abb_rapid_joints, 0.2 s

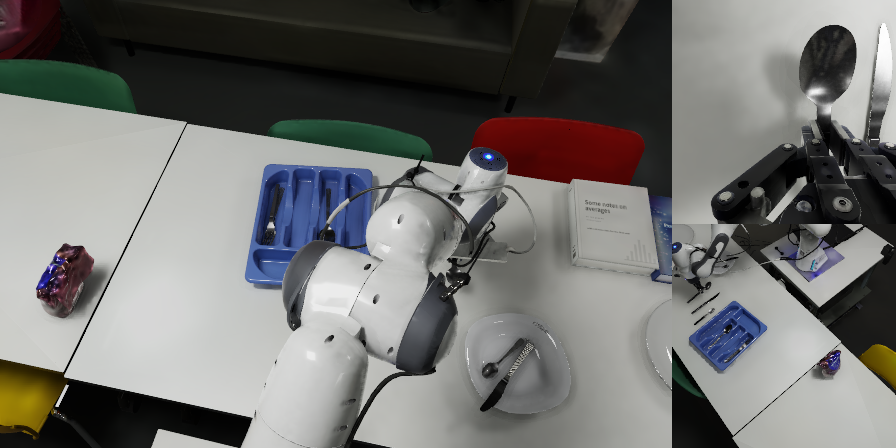R joints -13 48 -7 -87 6 133 -29, 661 -231 46, -3 -1 -100, -12 99 0, 12. Camera 12 -95 1110, 53 12 -84, 22 -98 0
MoveAbsJ [-13.1,47.8,-6.9,-87.0,6.3,132.5,-28.5], vmax, fine, tool0;
g_MoveTo 12.0;

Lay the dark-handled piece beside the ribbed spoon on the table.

MoveAbsJ [-13.8,49.1,-5.9,-87.4,7.2,135.9,-30.3], vmax, fine, tool0;
g_MoveTo 0.0;
